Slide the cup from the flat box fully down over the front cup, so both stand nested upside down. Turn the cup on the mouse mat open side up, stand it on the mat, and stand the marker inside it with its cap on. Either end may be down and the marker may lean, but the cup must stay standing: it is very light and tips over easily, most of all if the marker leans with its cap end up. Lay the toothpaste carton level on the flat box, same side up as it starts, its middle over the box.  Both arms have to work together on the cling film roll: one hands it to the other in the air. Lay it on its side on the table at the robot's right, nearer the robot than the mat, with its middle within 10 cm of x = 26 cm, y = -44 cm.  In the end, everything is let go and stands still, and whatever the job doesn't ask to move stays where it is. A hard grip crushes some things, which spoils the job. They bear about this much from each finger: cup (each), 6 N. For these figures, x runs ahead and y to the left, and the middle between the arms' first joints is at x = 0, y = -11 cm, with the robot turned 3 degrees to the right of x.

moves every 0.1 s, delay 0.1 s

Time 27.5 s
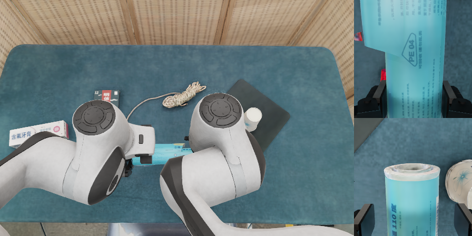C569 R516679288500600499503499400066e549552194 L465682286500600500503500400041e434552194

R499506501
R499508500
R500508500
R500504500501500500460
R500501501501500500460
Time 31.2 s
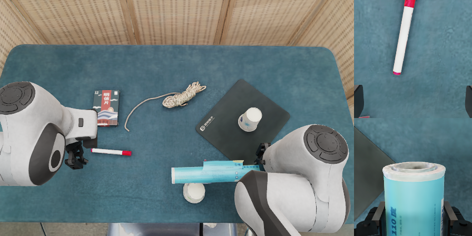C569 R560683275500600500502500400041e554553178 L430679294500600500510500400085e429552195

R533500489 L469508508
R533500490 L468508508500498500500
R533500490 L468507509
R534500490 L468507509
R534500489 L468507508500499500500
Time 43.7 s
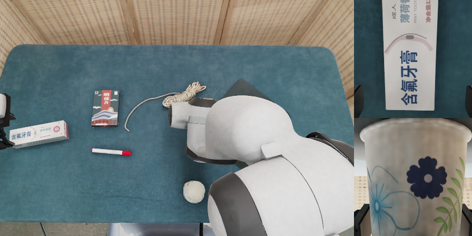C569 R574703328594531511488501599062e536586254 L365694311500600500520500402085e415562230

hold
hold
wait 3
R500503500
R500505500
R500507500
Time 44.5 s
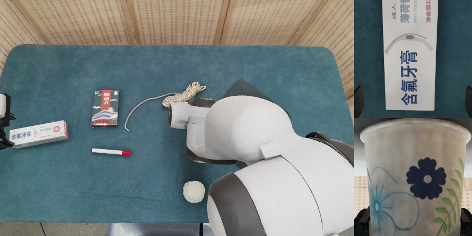C569 R573703328594531511488501599057e535586254 L365694311500600500520500402085e415562230

R500507500
R500504501
hold
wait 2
R500497500501500498500
R500493500501500497500
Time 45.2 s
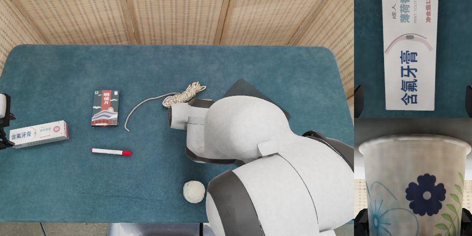C569 R574705328594531511488500599057e535587255 L365694311500600500520500402085e415562230

R500484500501500494500
R499478500501500492500
R499484500500500494500
R499494500
hold
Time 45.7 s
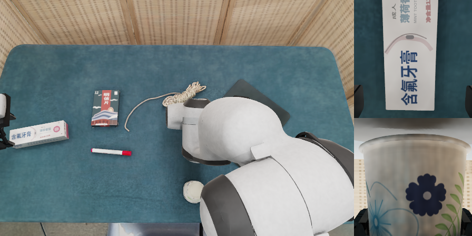C569 R573699328597523511488500599057e533587254 L365694311500600500520500402085e415562230

hold
hold
hold
R500500500510502501500
R500500500520504502500
R500500499532507504500
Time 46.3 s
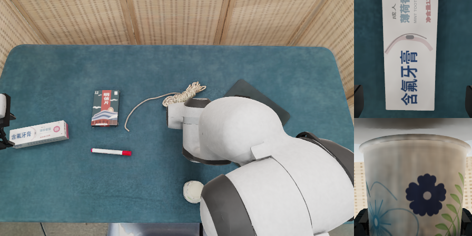C569 R574699328597523511491490599057e533587254 L365694311500600500520500402085e415562230

R500500499541510505500
R500500498548511506500
R500500499551512506500
R500501499550511506500
R500501499532507504500
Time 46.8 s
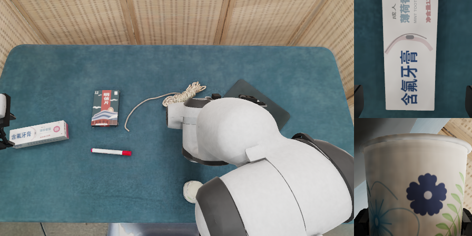C569 R573698328597523511512420559057e531587253 L365694311500600500520500402085e415562230

R500501499533507504500
R501500499547511506500
R501500499549512506500
R500501498531507504500
R500501499532507504500
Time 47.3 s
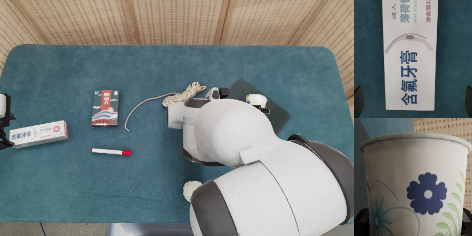C569 R574699328597523511524404488057e529587253 L365694311500600500520500402085e415562230

R500500499547511506500
R501500499549512506500
R499500499530507503500
R500501499532507503500
R501501499547511506500
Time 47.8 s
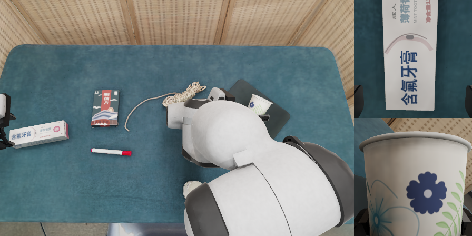C569 R573698328597523511523438425057e528587252 L365694311500600500520500402085e415562230

R501501499550512506500
R500501499531507504500
R502507499512502501500
R506513500506501501500
R512521501507502500500
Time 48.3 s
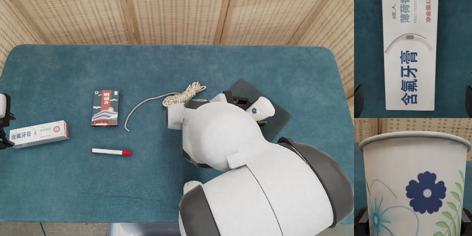C569 R574700328597523511514489402057e526588252 L365694311500600500520500402085e415562230

R511523503508502501500
R510520503507501501500
R505509502504500500500
R502506501
R499509501
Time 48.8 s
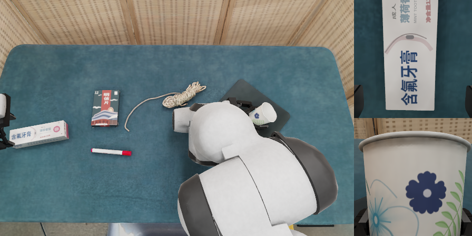C569 R578709328597523511512499401057e525594256 L365694311500600500520500402085e415562230

R500508500
R496505500
R493501500
R492501499
R493501498
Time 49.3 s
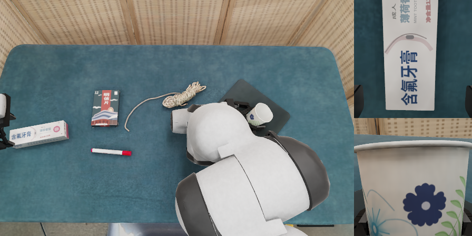C569 R576712329597523512512499401057e525597257 L365694311500600500520500402085e415562230

R494502498
R493502498
R495502499
R498501499
hold
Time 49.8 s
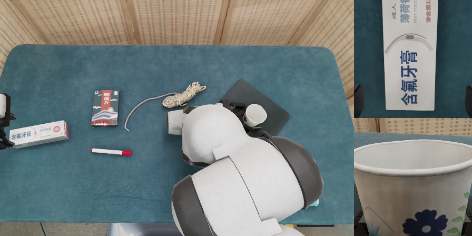C569 R573712328597522512512499401057e523597257 L365694311500600500520500402085e415562230

hold
hold
R501500499501500500528
R500500500501500500528
R497499500500500500524
R494498500500500500516
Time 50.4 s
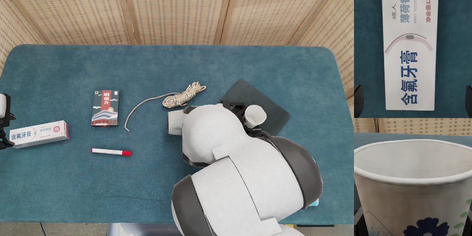C569 R573713328597522511512500401073e523598257 L365694311500600500520500402085e415562230

R492497499500500500508
R494498498
R497499499
hold
hold
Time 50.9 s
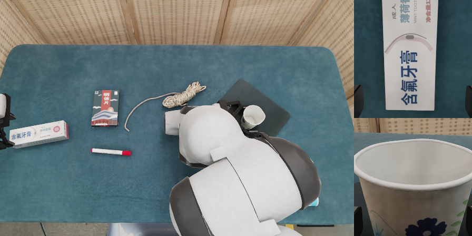C569 R571712328597522512512500401085e523597256 L365694311500600500520500402085e415562230

hold
R494497499500500503500
R487495498499500505500
R477489497498500510500
R473485496498500513500
R473480496498500516500
R475478495498500516500
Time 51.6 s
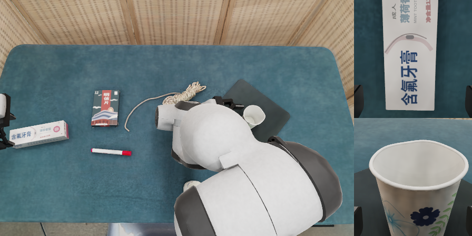C569 R561707327592537511512500401085e525588251 L365694311500600500520500402085e415562230

R475480494498500515500
R474483494498501514500
R472487493498501513481
R471490494499501512481
R469495492499501510485
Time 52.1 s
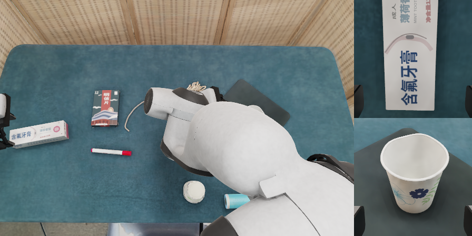C569 R547697325580560509511500401077e531575242 L365694311500600500520500402085e415562230

R467498491499501508494
R467500491500502508500
R467500492500502508500
R467500491500502507500
R466500491500501507500
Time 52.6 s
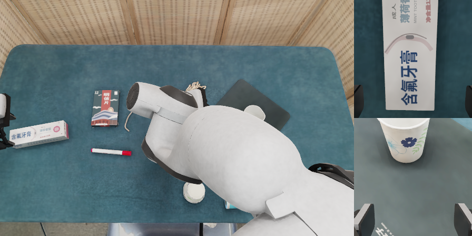C569 R529697321570571506508501400066e531572239 L365694311500600500520500402085e415562230

R465500491500502507500
R466499492500502508500
R467500493500502508500
R466500492500501508500
R466500491500502507500
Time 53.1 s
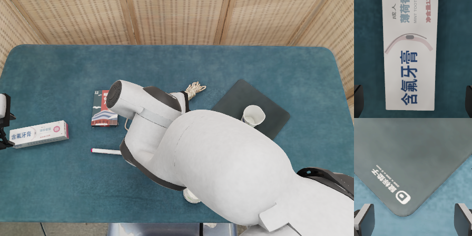C569 R511697316559580505505502400066e529572237 L365694311500600500520500402085e415562230

R466500491500502507500
R466500492500502507500
R466501493500502508500
R466501492499502507500
R466501492499502507500
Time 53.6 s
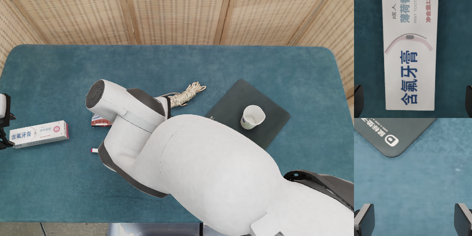C569 R493696312548588503502502400066e527572236 L365694311500600500520500402085e415562230

R465501492500502507500
R465500493500502508500
R466500492500502508500
R466501493500502507500
R466501492500502507500
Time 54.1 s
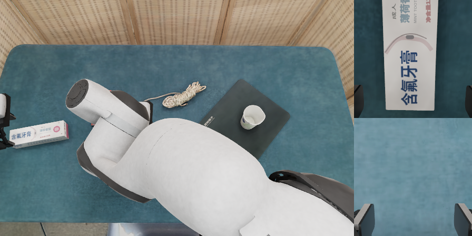C569 R475696308536593501498502400066e525573236 L365694311500600500520500402085e415562230

R465501492500502507500
R466500493500502508500
R466501492500502508500
R465502492500502507500
R465501492500502507500
